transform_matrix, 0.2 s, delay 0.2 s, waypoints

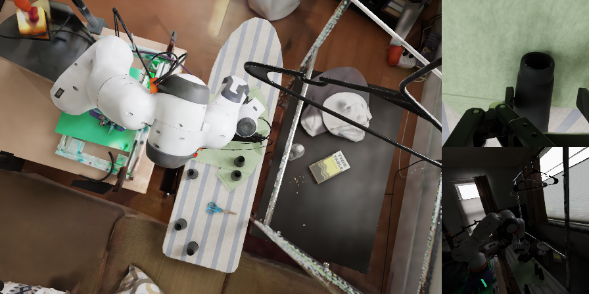R 405 175 157, -13 42 -90, -97 -23 4, 66. Camera 435 -202 1425, -5 15 -99, 95 30 0
matrix: 0.189 -0.973 -0.133 0.405 -0.879 -0.228 0.420 0.175 -0.439 0.038 -0.898 0.157; gripper: 0.066

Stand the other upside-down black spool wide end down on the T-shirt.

matrix: 0.185 -0.973 -0.138 0.420 -0.800 -0.231 0.554 0.178 -0.571 0.008 -0.821 0.153
